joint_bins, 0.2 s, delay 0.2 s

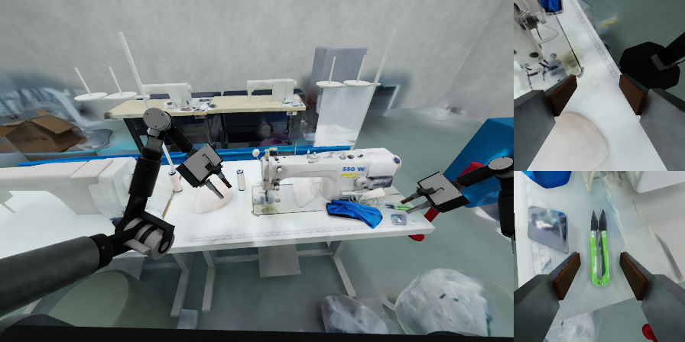R joints 151 -48 -92 -44 60 117 -94, 642 -626 18, 11 56 -82, 98 -19 0, 46. L joints -141 -104 109 -90 -57 123 47, 582 132 167, -22 -58 -79, -94 35 0, 51. Torso joints 458. Base. Head 0 37. Camera 126 -3 604, 79 3 -61, 2 -100 -2

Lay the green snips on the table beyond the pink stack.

128 128 128 128 129 127 128 156 128 128 128 128 128 128 128 173 128 128 128 128 128 128
